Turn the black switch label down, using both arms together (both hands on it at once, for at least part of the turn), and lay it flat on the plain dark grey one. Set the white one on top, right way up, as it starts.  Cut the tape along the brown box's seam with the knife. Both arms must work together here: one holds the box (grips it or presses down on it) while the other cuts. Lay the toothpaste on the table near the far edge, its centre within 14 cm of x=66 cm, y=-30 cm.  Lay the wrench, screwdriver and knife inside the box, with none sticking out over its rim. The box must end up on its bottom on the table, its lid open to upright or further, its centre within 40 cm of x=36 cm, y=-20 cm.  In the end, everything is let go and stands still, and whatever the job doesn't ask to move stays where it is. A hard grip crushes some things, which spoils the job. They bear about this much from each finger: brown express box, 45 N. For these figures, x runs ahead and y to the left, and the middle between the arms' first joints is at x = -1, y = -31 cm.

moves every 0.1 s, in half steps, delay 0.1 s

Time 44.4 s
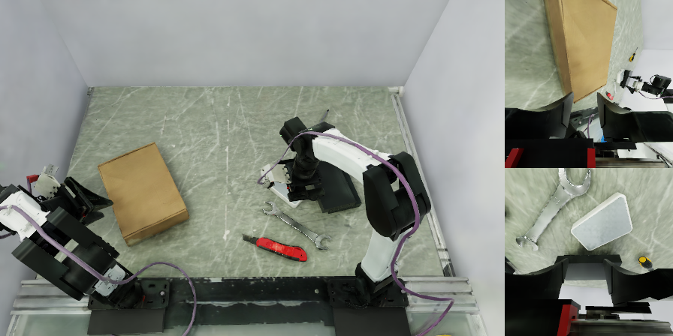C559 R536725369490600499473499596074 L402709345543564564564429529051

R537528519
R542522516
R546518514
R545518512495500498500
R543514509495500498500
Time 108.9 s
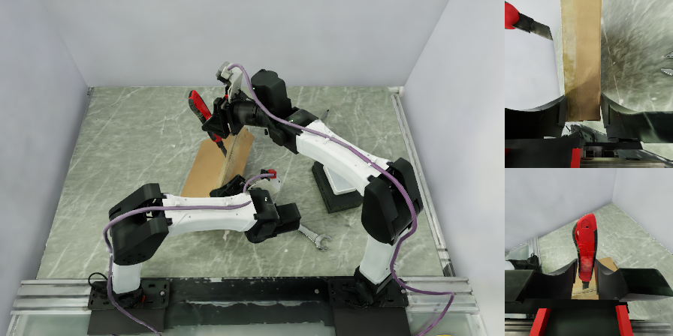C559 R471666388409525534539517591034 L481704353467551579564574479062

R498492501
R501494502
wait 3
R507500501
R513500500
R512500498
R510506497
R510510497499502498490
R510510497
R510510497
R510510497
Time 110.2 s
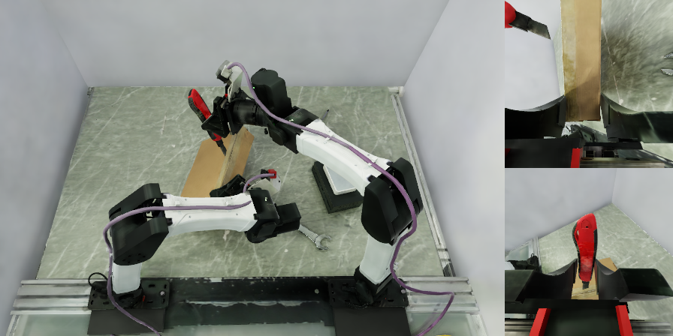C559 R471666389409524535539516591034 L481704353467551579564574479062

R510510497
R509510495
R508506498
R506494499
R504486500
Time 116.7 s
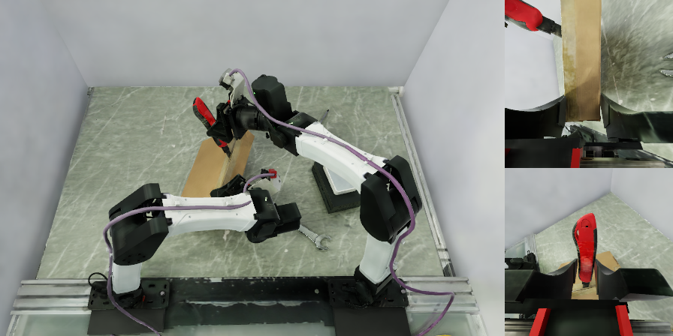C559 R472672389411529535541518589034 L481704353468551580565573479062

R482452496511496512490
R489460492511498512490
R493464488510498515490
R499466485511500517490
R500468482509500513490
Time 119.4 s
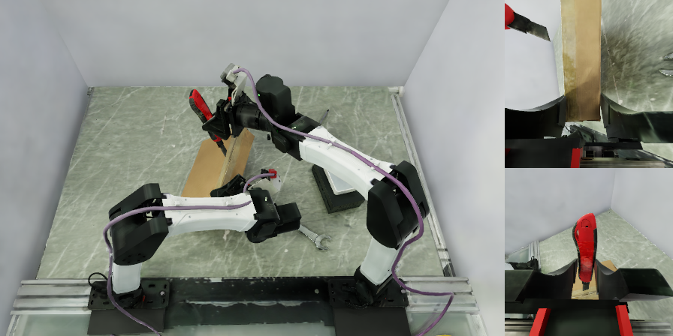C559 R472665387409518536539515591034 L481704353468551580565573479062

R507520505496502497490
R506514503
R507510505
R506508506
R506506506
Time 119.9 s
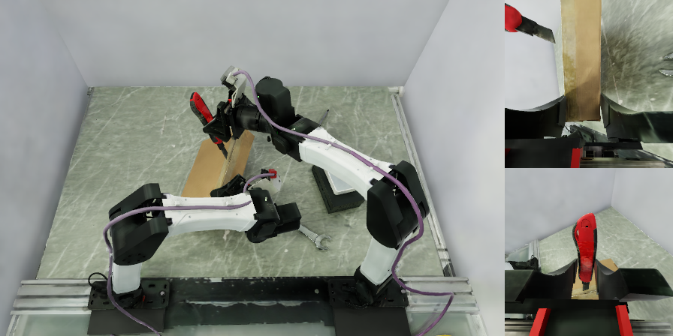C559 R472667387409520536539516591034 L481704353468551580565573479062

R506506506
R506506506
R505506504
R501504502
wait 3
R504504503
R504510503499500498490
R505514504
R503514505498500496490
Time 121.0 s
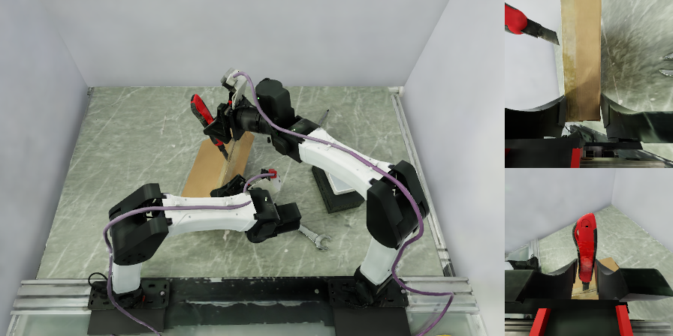C559 R472668387409521536539517590034 L481704353468551580565573479062

R503516505
R501518506
R501522506495500496490
R502528508495500496490
R504528507495500496490
R506528506495502496490
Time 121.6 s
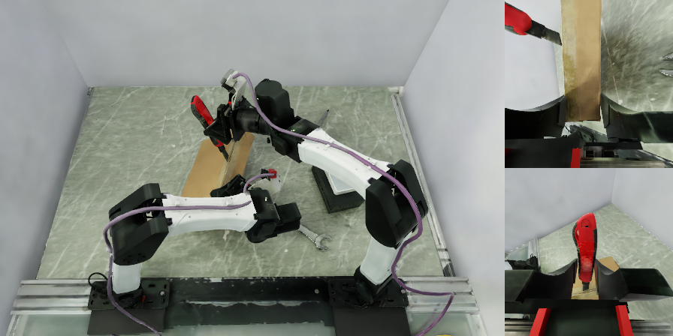C559 R472670387409522536540517590034 L481704353468551580565573479062

R507524505495502496490
R507522505
R509522504
R512526505495502496490
R509524504495502496490
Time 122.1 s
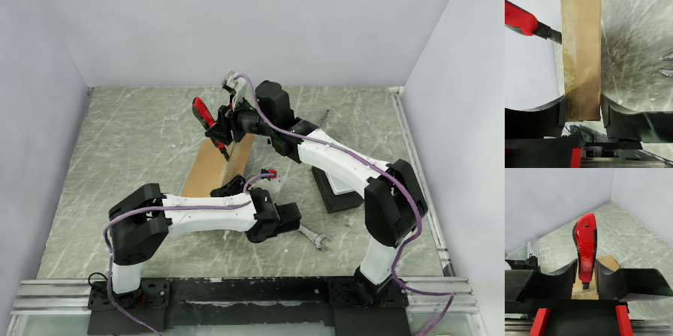C559 R473672388410522536541519589034 L481704353468551580565573479062

R508522502496500493490
R508520502497500495490
R508520502497500495490
R508520502497500495490
R508520502497500495490
R505518502497500495490
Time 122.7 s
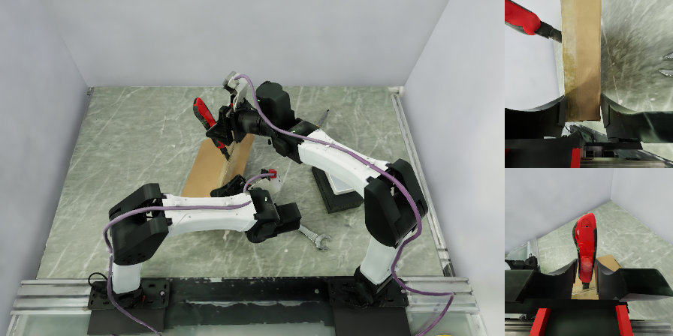C559 R473673388410523537541519589034 L481704353468551580565573479062

R504516500
R502514499
R502514499
R502514499
R502512499
R502512499
R502512499
R502512499
R502512499
R503512501
R503512501
R502512499
R502512499
R502512499
R503510501
R502510499
R502510499
R502510499
R502508499
R502508499
R502506499
R502508499
R502506499
R502506499
R502506499
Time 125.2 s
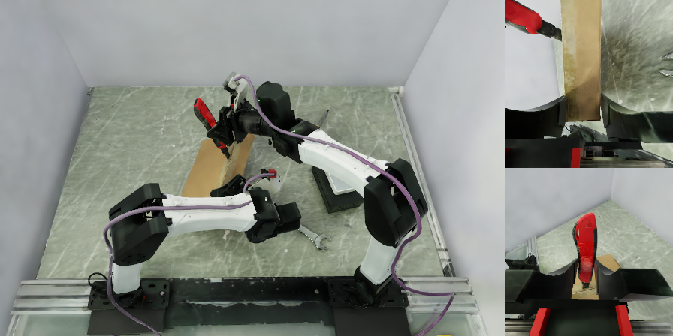C559 R473673388410523536541518589034 L481704353468551579565573479062

R502506499
R502506499
R502506499
R502506499
R504508498
R504512500
R504512500
R504512500
R502504499
R497496499500500500490
R493488499
R489480497504498503490
R486472496505498504490
R485466492507496505490
R480458492508496507490
R477452492509496509490
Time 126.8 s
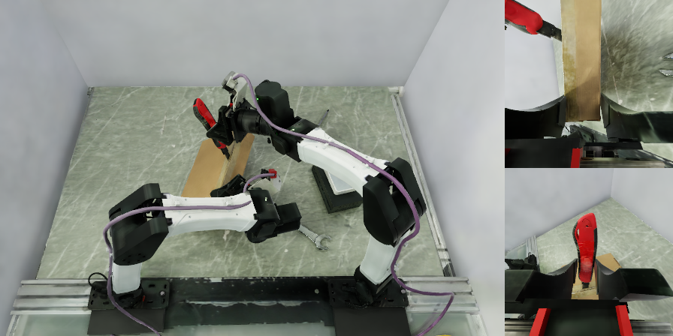C559 R473674388410525536541519589034 L481704353468551579565573479062

R473444492513494511490
R471436493514494513490
R475436495514496513490
R477436494515496515490
R478436496516496517490
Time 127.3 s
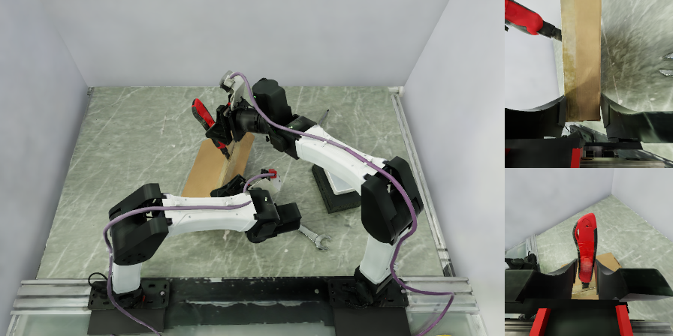C559 R472674389410528535541519589034 L481704353468551579565573479062

R478434496516496517490
R478434496516496517490
R478436496516498517490
R478436498516498517490
R480436497514498518490
R481438499514498518490
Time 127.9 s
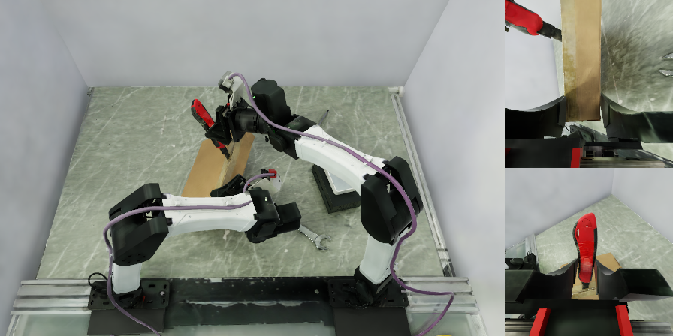C559 R472674388410528535540518590034 L481704353468551579565573479062

R484438500513498516490
R488442504511500517490
R493448508510500515490
R499460507508502511490
R502472504505502509490
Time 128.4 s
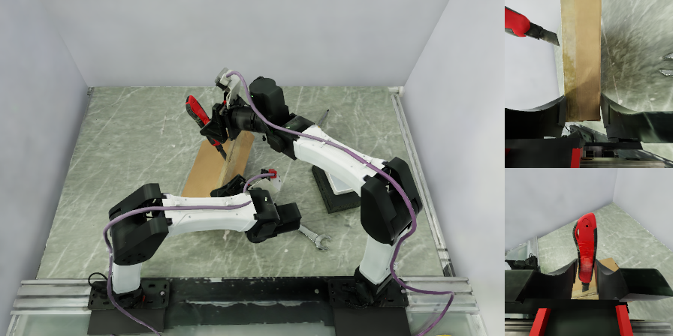C559 R469669388409522535538516591034 L481704353468551579565573479062

R504480503503500505490
R504486500
R506490499
R504492495
R504494495
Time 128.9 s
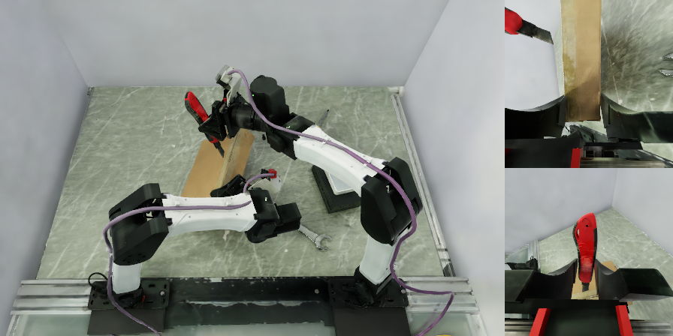C559 R469667388408519535538516591034 L481704353468551579565573479062

R502496495
hold
R500506500
R500510500
R500508500
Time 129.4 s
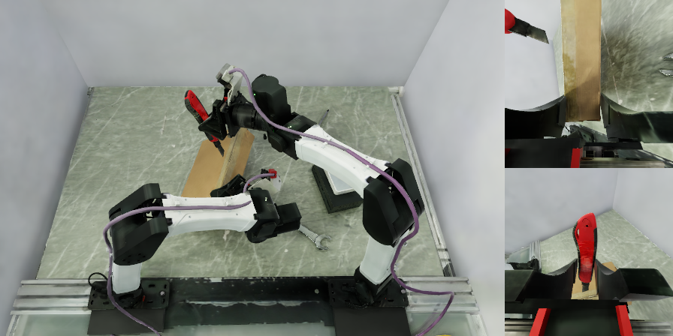C559 R469665387408518535537516591034 L481704353468551579565573479062

R501508502
R501508502
R501508502
R492500502
R484490504
R468472508
R457466516
R469484519494504492490
R487512518488508486490
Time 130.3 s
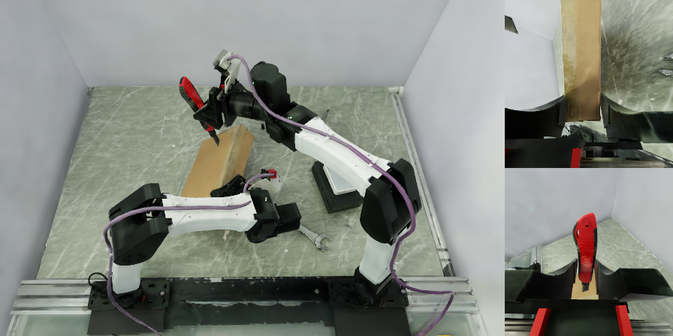C559 R465652389407513534536513593034 L481704353468551579565573479062

R529534525482512478490
R559536534480516475490
R562538535481516476490
R578534540481518474490 L496496502497500495490
R584528534483518473490 L494492506496498488490
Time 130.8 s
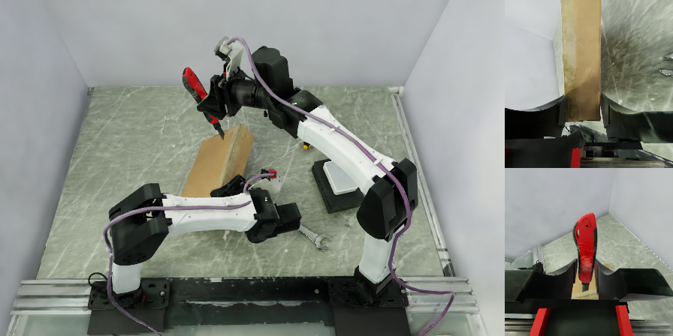C559 R473652393411524539543517589034 L481704353468551579565573479062

R590516529485516472490 L490488507496498484490
R598516522484518470490 L486484512494496476490
R603524515483520468490 L484482513493494470490
R601532507480520467490 L485482515494494467490
R603538493479520466490 L486482516493496465490
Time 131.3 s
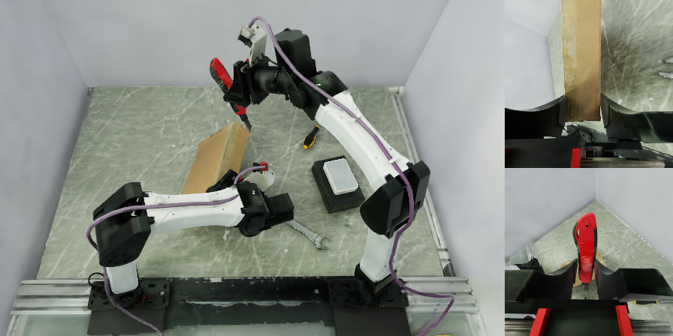C559 R489651398419538545554518582034 L477701354472558577575564480062

R607532484479520466490 L486484516495496464490
R601528478482520466490 L491486516495498466490
R601528469482520466490 L491490516495498464490
R600530462482522466490 L493492517496498463490
R595534461483520468490 L496494518495498466490
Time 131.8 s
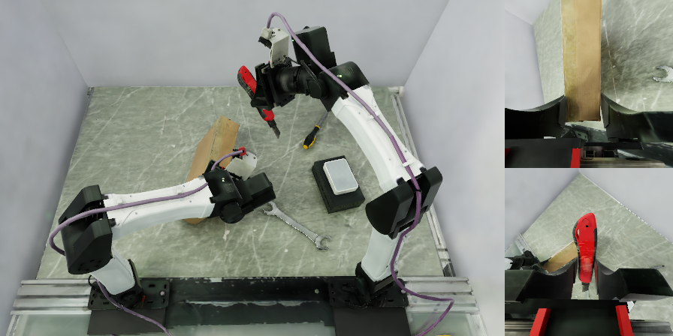C559 R505655395432556548566517573034 L472698356480565573586547481062

R596538460482522466490 L498496517496498463490
R600544458481522465490 L498498517496498463490
R596554460478520464490 L497500515497500465490
R599562456476522463490 L497500515498498462490
R603568454473522462490 L498502517498500462490
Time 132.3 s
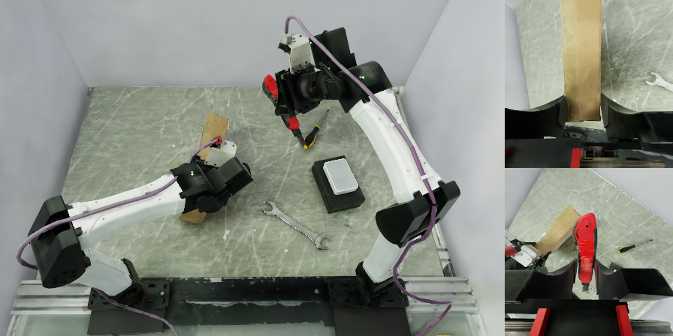C559 R520655389447567552576512563034 L467697358490570571595529485062

R598570454473522462490 L500504516499500464490
R602566452473522462490 L497506515499500460490
R602564450472522461490 L494506514498502458490
R586558456475516466490 L498506513499504464490
R574554460477514469490 L492504511498504462490
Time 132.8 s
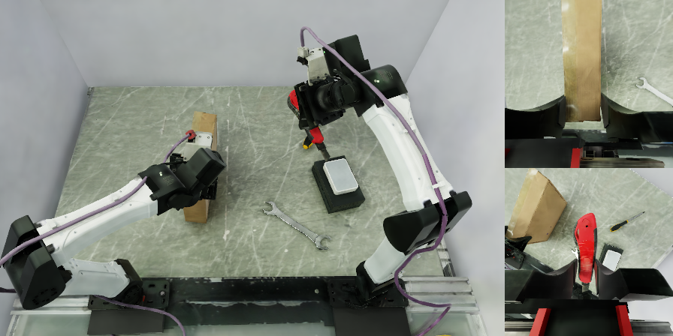C559 R535661383464579550585505552034 L461697360503571570599505491062

R565552465479512473490 L487502509500506462490
R550548471482508478490 L475500509500506457490
R539540479483506482490 L471502509500506453490
R527536483487502484490 L472508508500508453490
R522534486488502486490 L472512506501510454490
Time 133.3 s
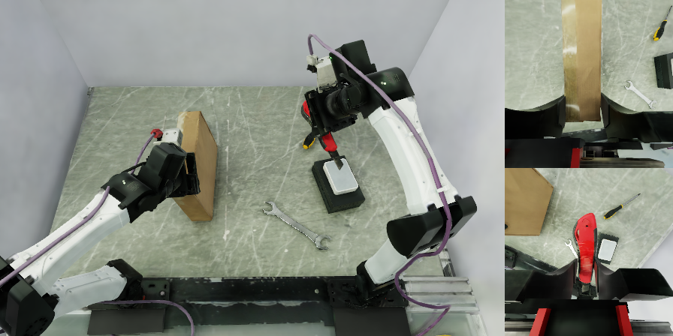C559 R540664380472583548588502548034 L453697361519569570597477496062

R520532487489502488490 L472516503501512456490
R518532488489500488490 L473520501502514458490
R517528489490500490490 L474524498502516458490
R511518492492500493490 L473526496503516460490
R507510496495500496490 L477532494503516460490
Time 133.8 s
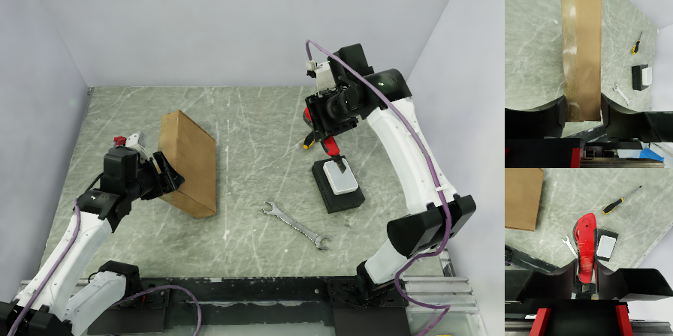C559 R542667378476586545588500548034 L442702362537558572584445501062

R503506501 L477532492505516459490
R499504503 L479534491507516458490
R499504503 L481536490508516460490
R499504503 L494526492507518471490
R497504504 L500524491507516476490
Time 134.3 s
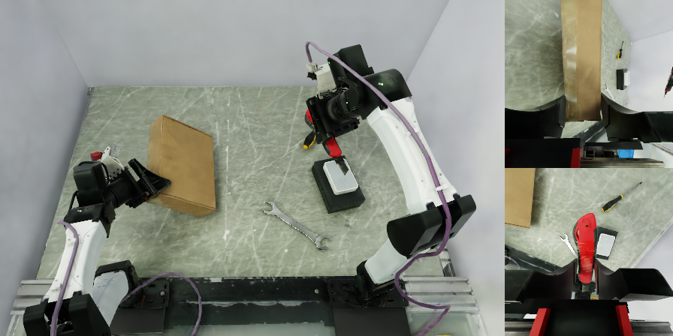C559 R543667378476587544588499548034 L436708361550546574567426502062

R496504502 L500522491508514480490
R496504502 L496524488508512480490
R496504502 L494524489507510483490
R496504502 L500518491506510490490
R496502502 L502516490507510492490
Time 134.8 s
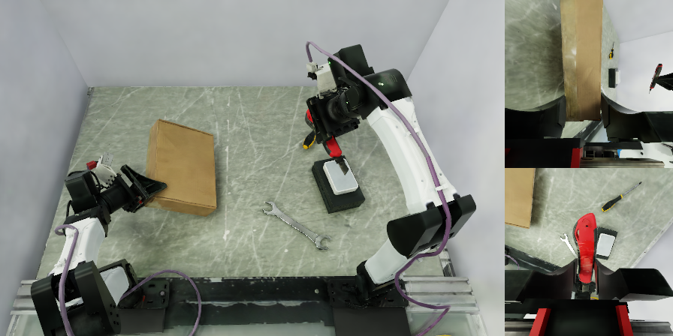C559 R543667378477587544588499548034 L434712361557538573556417500062

L502516490507510492490
L499518489506508490490
L497518490506508490490
L502514490505508493490
L504510491505508497490
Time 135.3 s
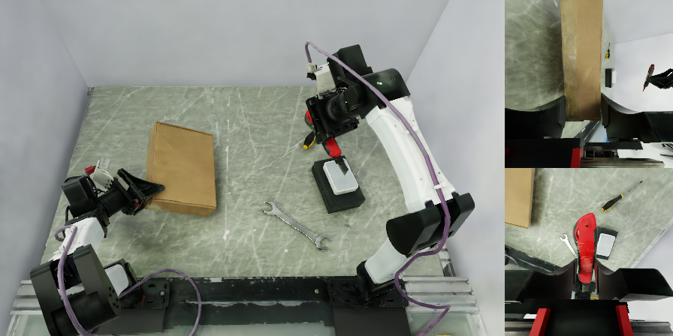C559 R543668378477587544588500548034 L433714361559533573549413500062

L507506492504508500490
L507504492505508502490
L507504492505508502490
L507504492505508502490
L505504493505508502490
L503502494505506502490
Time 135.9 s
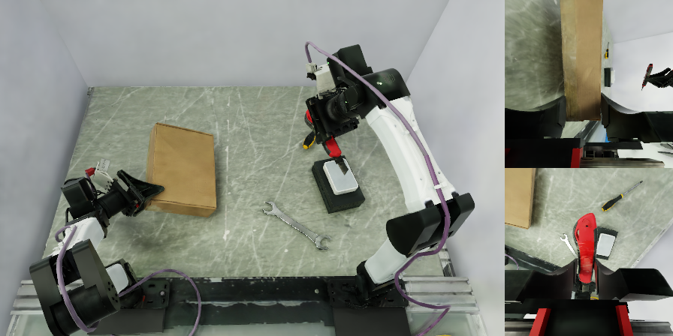C559 R543668378477587544588500548034 L433715360561532573548412499062

L503502496504504503490
L500500500505504504490
hold
hold
L497500504
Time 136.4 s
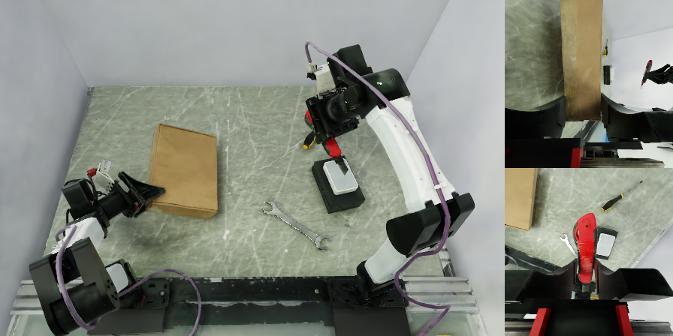C559 R543668378477587544588500548034 L434715359563531571547412497062

L496500505
L496500505
L496500505500498504528
L496500505500498504528
L496500505499498503525
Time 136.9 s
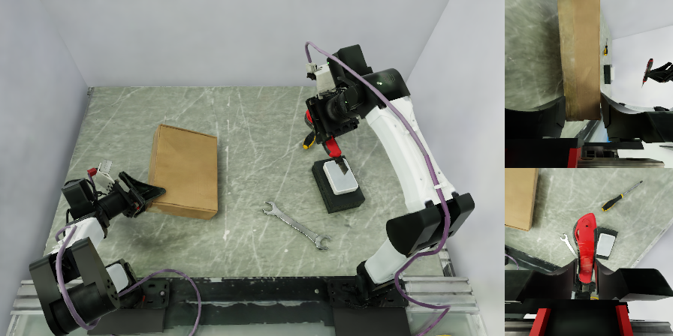C559 R543668378477587544588500548034 L434715359563531571550414494087

L496498505496494497500
L496498505495494496500
L497496504495494496500
L497496504495496496500
L499496503
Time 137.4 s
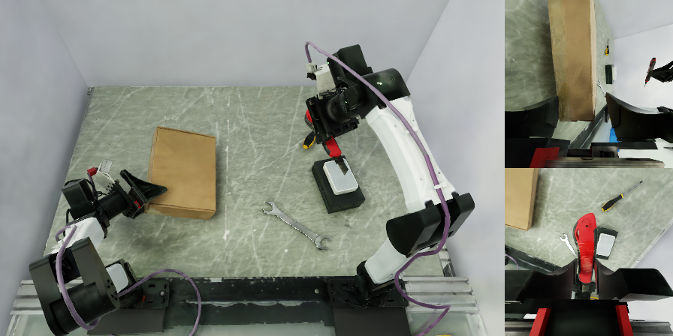C559 R543668378477587544588500548034 L434715359562532571550414495089

L499496503
L498498501
L496500502
L489510501
L483520502
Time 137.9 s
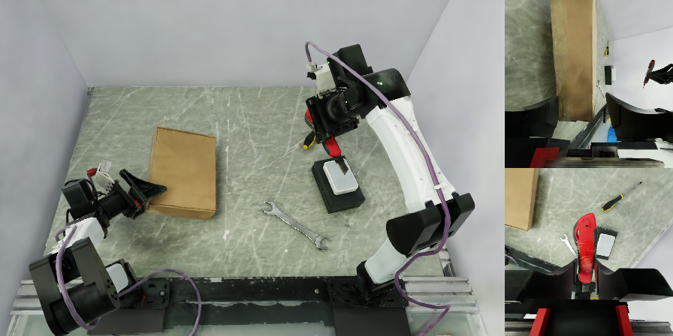C559 R543668379477587544588499548034 L433716359562533572548413498089

L477528503
L479528502507504501500
L480524501511506503500
L482522500513508502500
L484518500514508504500
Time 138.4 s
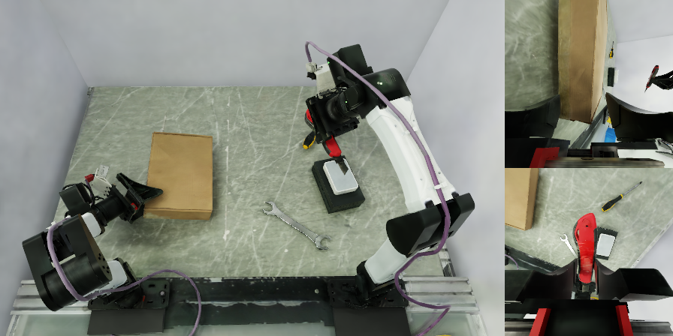C559 R543668379477587544588499548034 L429723359560535572548412503089

L484514500513510502500
L488492502514512504500
L488472504512514505500
L496460500508514502500
L502456495504514500500
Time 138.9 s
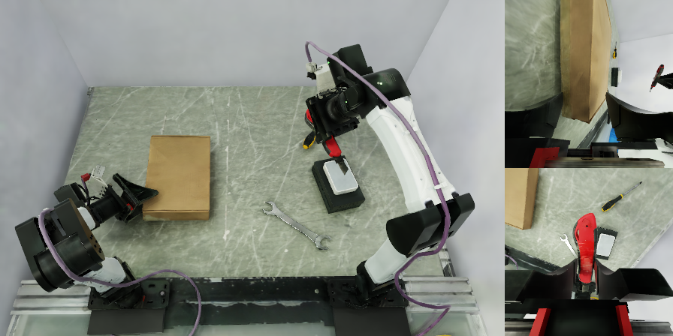C559 R543668379477587544588499548034 L425724362560536571551414500089

L508456489502514499500
L513456486498514496500
L515452485496514497500
L518448488496516497500
L524438490493518499500
